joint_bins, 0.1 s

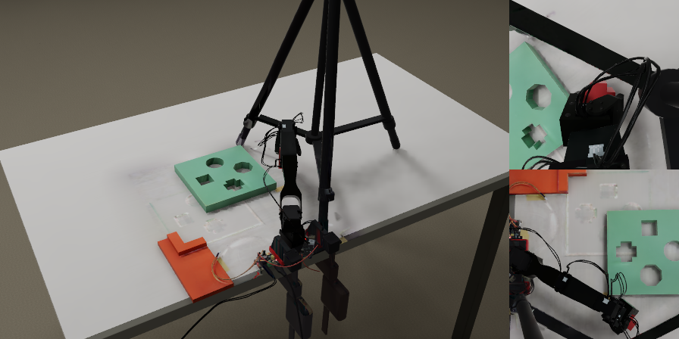R joints 27 52 -71 87 -190, 197 -108 69, 35 -17 -92, -60 -80 -8, 41. Camera -804 525 872, 71 -39 -59, -48 -88 0

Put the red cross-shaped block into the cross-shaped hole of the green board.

128 130 126 129 128 0
